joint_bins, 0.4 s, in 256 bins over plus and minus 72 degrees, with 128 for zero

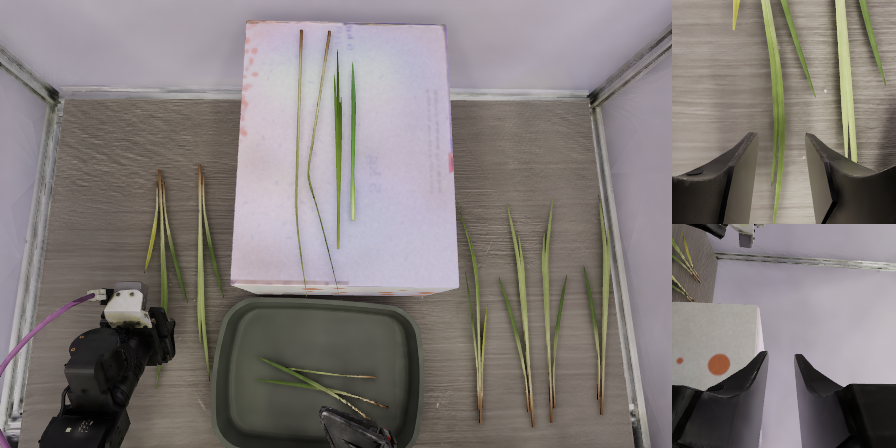R joints 64 52 21 33 -3 -95, 170 -3 261, 37 93 3, -8 1 100, 21. L joints -2 69 29 -6 -1 -2, 294 295 56, 69 -1 -72, 0 -100 1, 37. Camera 298 -5 851, 21 -2 -98, -1 -100 2

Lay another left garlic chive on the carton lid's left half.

128 128 128 128 128 128 64 128 134 125 137 128 128 110
